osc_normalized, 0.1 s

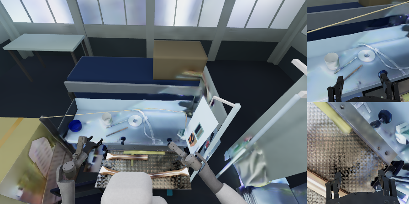R 394 -241 92, 47 20 -86, 70 -68 22, 72. L 469 329 207, 93 -25 -27, -26 -97 1, 72. Camera -57 -58 1140, 69 -1 -72, 1 -100 2

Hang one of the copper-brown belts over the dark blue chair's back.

[-0.046, -0.025, -0.016, -0.082, 0.064, 0.105, -1.00, 0.000, 0.000, 0.000, 0.000, 0.000, 0.000, -1.00]
